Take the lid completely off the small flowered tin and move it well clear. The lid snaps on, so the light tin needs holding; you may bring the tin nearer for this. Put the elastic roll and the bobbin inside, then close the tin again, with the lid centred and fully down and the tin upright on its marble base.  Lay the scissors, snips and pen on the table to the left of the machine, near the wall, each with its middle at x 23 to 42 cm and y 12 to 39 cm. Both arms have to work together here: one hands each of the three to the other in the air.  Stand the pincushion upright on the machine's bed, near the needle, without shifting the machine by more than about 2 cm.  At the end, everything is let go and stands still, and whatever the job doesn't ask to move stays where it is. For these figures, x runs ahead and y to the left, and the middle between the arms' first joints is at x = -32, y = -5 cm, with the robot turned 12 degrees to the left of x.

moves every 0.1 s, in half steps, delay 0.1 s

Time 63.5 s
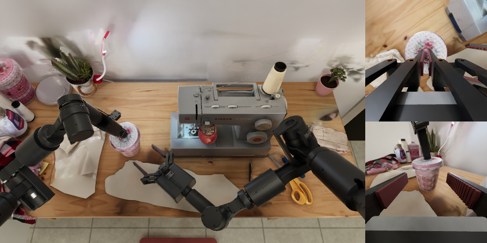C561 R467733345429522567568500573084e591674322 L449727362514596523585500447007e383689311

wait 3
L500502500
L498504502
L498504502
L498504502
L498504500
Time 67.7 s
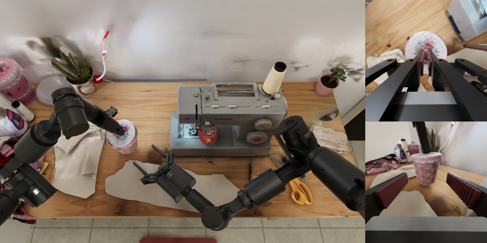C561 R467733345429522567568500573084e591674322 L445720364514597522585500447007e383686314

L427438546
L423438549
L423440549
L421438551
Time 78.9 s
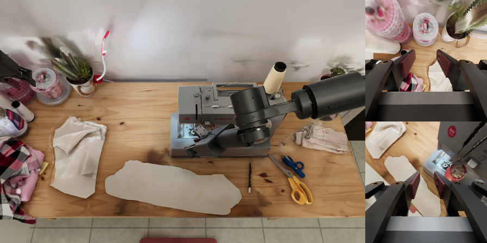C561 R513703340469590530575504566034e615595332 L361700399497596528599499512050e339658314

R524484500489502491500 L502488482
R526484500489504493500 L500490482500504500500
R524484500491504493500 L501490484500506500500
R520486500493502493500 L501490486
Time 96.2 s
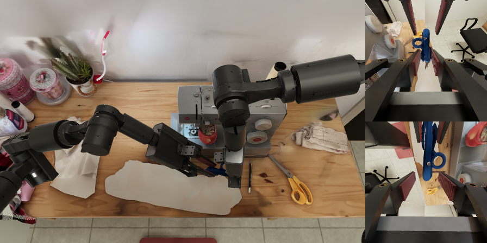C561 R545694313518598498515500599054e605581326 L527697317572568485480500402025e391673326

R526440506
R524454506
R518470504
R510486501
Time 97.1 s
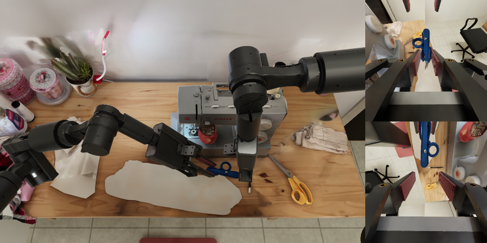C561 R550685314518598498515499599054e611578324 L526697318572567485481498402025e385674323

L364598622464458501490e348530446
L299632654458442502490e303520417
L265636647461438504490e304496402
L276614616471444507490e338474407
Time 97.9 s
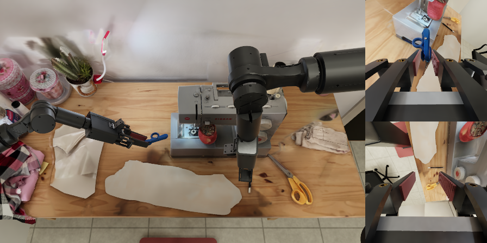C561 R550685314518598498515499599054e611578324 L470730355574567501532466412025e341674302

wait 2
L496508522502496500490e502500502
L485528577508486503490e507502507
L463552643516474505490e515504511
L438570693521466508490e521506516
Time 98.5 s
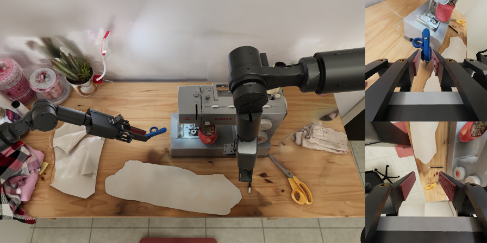C561 R550685314518598498515499599054e611578324 L467735371573567513541472413025e343674304

L410578711525464512490e526506519
L393574705527464515490e526504521
L387562676525470514490e522502518
L401546635523478514490e521502514
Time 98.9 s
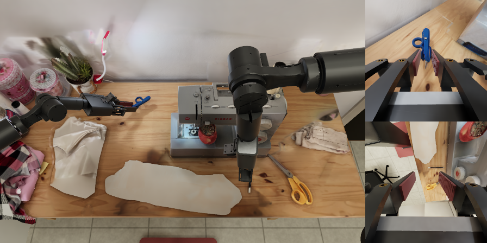C561 R550685314518598498515499599054e611578324 L446750412560568542563492423025e347675307

L436526580513486509490e513502509
L475510528504494504490e506500505
L495502506
hold
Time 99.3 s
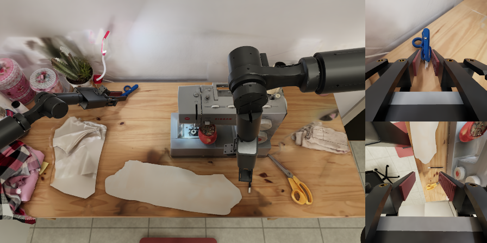C561 R550685314518598498515499599054e611578324 L438753422554568549568500427025e349675308

hold
hold
L500512502
L500522502
L502518498500500500522
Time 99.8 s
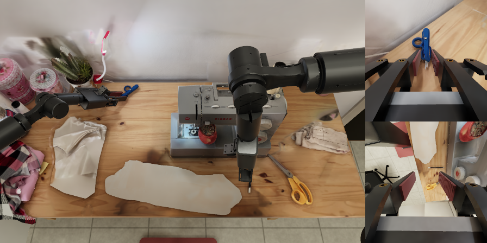C561 R550685314518598498515499599054e611578324 L438755423554568550568500427025e350676308

L502506498500500500522
L500500500500500500520
L500500500500500500506
hold
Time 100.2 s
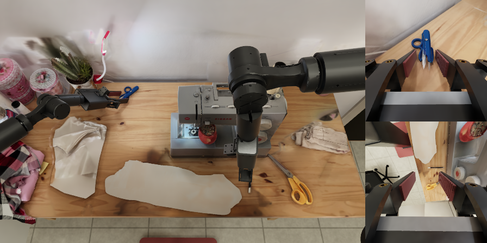C561 R550685314518598498515499599054e611578324 L438756423554568550568500427045e350676308

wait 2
L497484494
L495468486
L506448458502510500500
L518436435502520500500
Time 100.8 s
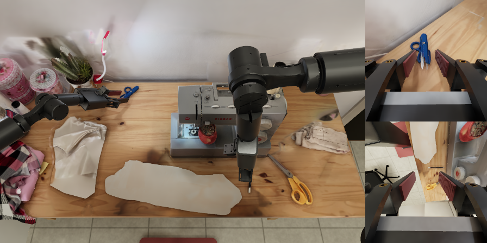C561 R550685314518598498515499599054e611578324 L440749418555568549566500425045e346674307

L529432420500524500500
L538434413500526500500
L542436412500528500500
L542438412500528500500
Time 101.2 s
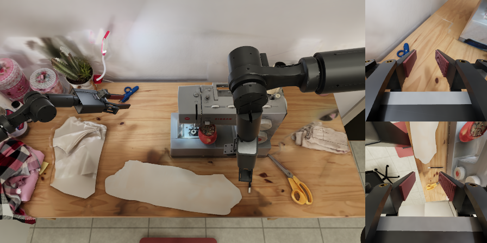C561 R550685314518598498515499599054e611578324 L447736401564567537550500413045e339669304

L542436412500528500500
L542436412500528500500
L542434412500528500500
L544434412500528500500
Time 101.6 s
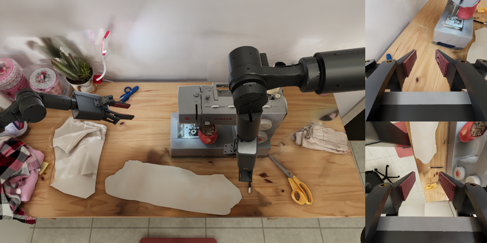C561 R550685314518598498515500599054e611578324 L456723381570568523531500405045e335664304

L544436416500526500500
L541440421500526500500
L529456442502520500500
L519470464500512500500
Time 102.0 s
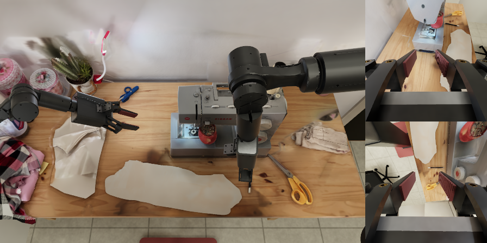C561 R550685314518598498515500599054e611578324 L464712365573568510514500401045e335661307

L508486483
L502496496
hold
hold
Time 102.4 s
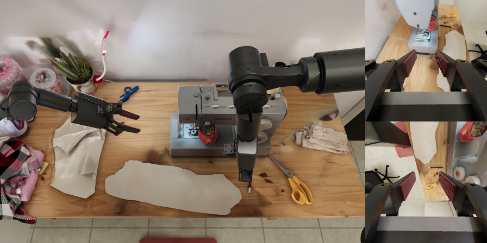C561 R550685314518598498515500599054e611578324 L465710363573568508512500401045e336660308

R504506502498502500500e506502501
R509524507496512502500e514504501
R523552514494524501500e526508502
R538576522492532503500e536512501
R554594529490542503500e544514500
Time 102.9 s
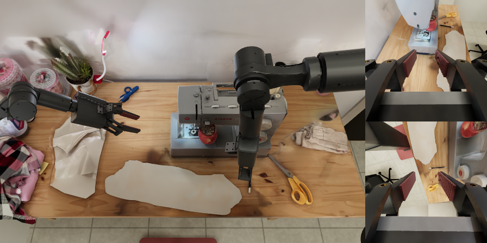C561 R553693316515599492528504596054e615579324 L465710363573568508512500401045e336660308

R571606533492550501500e548514498
R589614536494554499500e551516497
R609618536496556500500e555514495
R625616534498558498500e553512491
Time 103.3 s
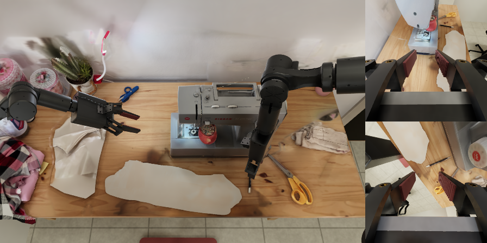C561 R569716323508598483561509579054e625581323 L465710363573568508512500401045e336660308

R640608527501556494500e549510490
R645596521503550492500e545510490
R639578515505544492500e539506490
R628562506505536490500e533504489
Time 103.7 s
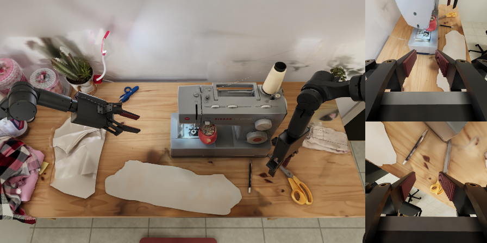C561 R597736329505598482585505552054e634583321 L465710363573568508512500401045e336660308

R602544501505526492500e523502492
R562524498502516496500e513500495
R526510498500508498500e506500497
R504502498
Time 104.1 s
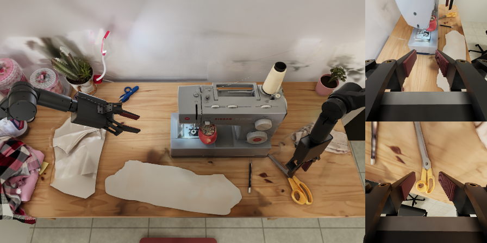C561 R612742328507598483592500540054e638583320 L465710363573568508512500401045e336660308

hold
hold
hold
R502530500e486516517
R503588492e466554547
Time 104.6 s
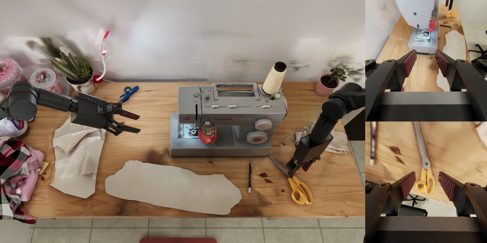C561 R611744329507598484592500539054e637586322 L465710363573568508512500401045e336660308

R502602482500498500500e463568551
R504556480e479540526
R503514490
hold
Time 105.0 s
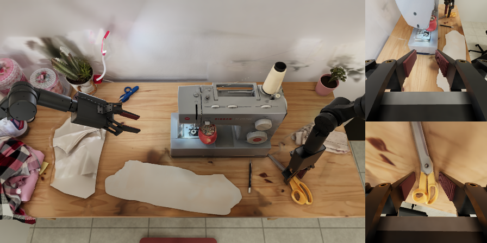C561 R612757326507598483592500540054e633593327 L465710363573568508512500401045e336660308

hold
hold
R500500500500500500460
R500500500500500500460
R500500500500500500460
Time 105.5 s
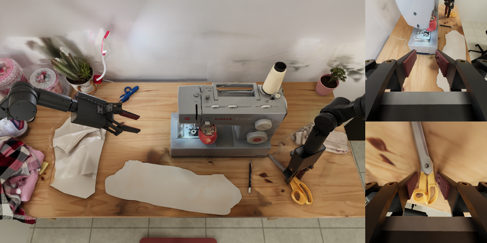C561 R612757326507598483592500540037e633593327 L465710363573568508512500401045e336660308

R500500500500500500464
R500500500500500500464
R500500500500500500464
R503488490500498500490
R506474478500496500490
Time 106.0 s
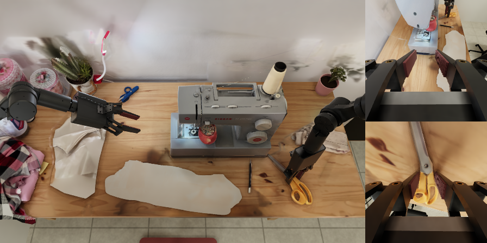C561 R611757326507598484591501541037e633591326 L465710363573568508512500401045e336660308

R509454449500484500490
R513438425500476500490
R491428427500468500490
R470424439500464500490
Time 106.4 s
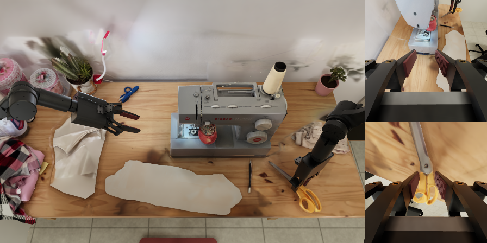C561 R614745313510598484584500554037e632582321 L465710363573568508512500401045e336660308

R434426476502466500490
R411430508502470500490
R398432521502470500490
R400434521500472500490
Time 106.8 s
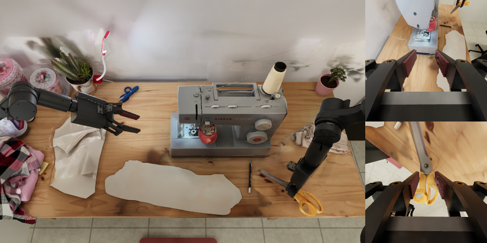C561 R598731310513598487570500571037e625572317 L465710363573568508512500401045e336660308

R398436521500472500490
R400436521500474500490
R400434521500474502490
R400436521502474502490
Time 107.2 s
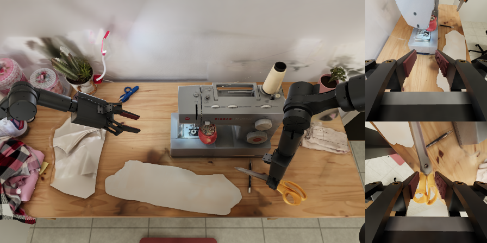C561 R577717315515598489554501584037e614567316 L465710363573568508512500401045e336660308

R400436519502474500490
R398434519500474500490
R404438517500474500490
R406442517500476500490
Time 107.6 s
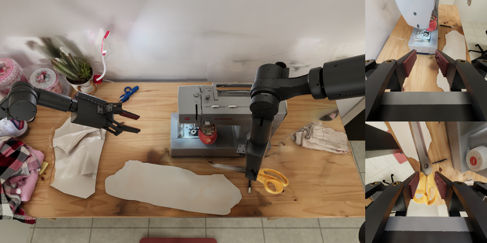C561 R558704319517598493537501593036e604565315 L465710363573568508512500401045e336660308

R433458512500484500490
R457472508500490500490
R482488504
R494498501
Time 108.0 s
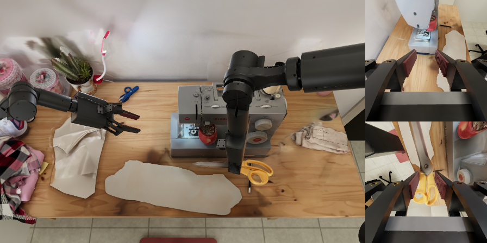C561 R547698321517598494529501596036e597565314 L465710363573568508512500401045e336660308

hold
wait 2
L519494488e508504505
L564478456500508500500e534516523
L616458416502518498500e568524546
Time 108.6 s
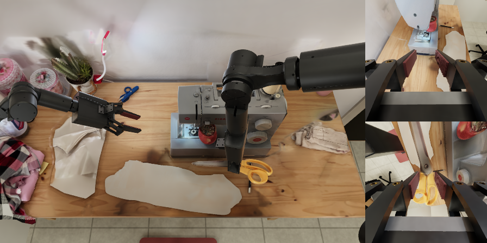C561 R547698321517598494529501596036e597565314 L470708360573568507510500401045e340662311

L643438391504520498500e591526559
L637430386508520499500e601520560
L614434400510518497500e590510548
L573454430508512497500e561504532
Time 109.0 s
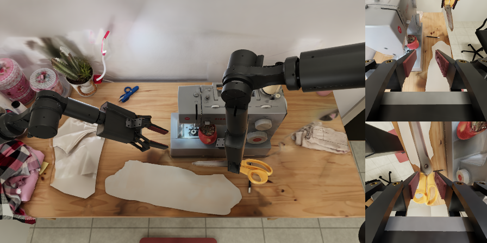C561 R547698321517598494528501596036e597565314 L497696338574567500498503400045e355665320

L529480471504506498500e525502512
L507494495
hold
hold
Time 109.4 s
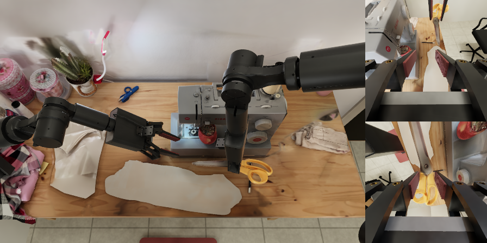C561 R547698321517598494528501596036e597565314 L500693334574567500495505400045e362666323

hold
L527498486496498500500e527506509
L584494458494498501500e590514526
L625488429494502501500e640514533
L611484430e624506526
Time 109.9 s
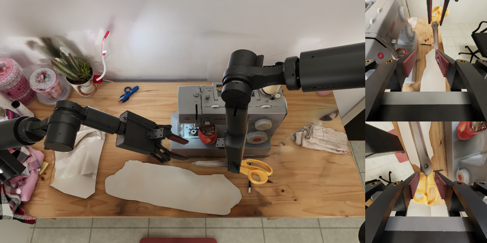C561 R547698321517598494528501596036e597565314 L514692327574568498497500400045e372667326

L552490463e559500510
L513498489
hold
hold
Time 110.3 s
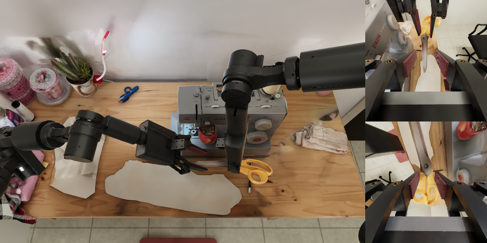C561 R547698321517598494528501596036e597565314 L521691322574567497495500400045e384669328

hold
L516514503500498502500e514502499
L545542508e535512495
L552548505e537518491
L526526500e517510494
L508506497
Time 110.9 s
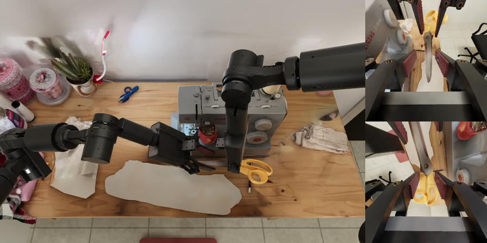C561 R547698321517598494528501596036e597565314 L529698324573568497497500400045e389670327

hold
hold
hold
L500500500500500500460
L500500500500500500460
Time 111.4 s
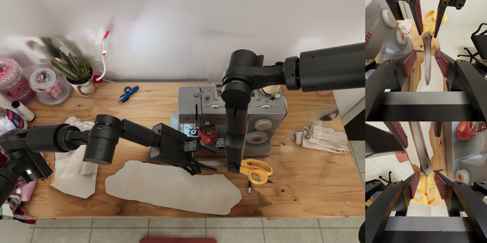C561 R547698321517598494528501596036e597565314 L529698324573568497497500400034e389670327

L500500500500500500467
R500500498500500500463 L500500500500502500482
R500500498500500500463 L500500502500500500482
R500498500500500502463 L500500500500500500482
